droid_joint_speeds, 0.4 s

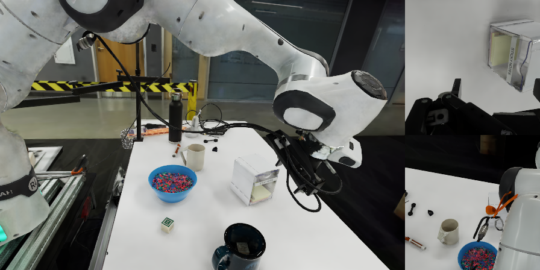R joints 1 44 -13 -78 40 114 -43, 726 -5 184, 3 45 -89, -28 86 43, 88. Camera 378 -487 539, 16 90 -41, 99 -14 8

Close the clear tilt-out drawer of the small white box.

done
